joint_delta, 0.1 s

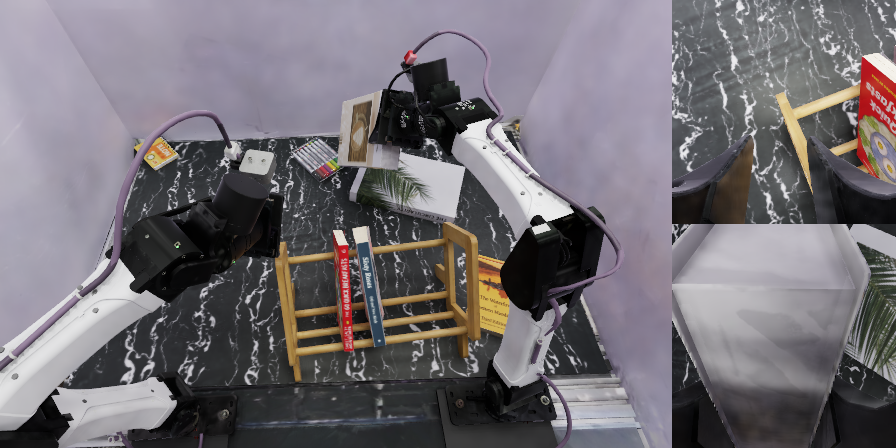R joints 17 108 107 -36 -9 22, 481 -109 251, 70 37 -61, 17 -91 -37, 41. L joints -48 68 75 -49 -25 -22, 249 120 273, 77 -21 -60, -25 -97 1, 38. Camera -119 4 830, 56 -1 -83, -4 -100 -2

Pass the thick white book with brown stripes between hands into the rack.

R525516544441476625489 L581427391677652692508
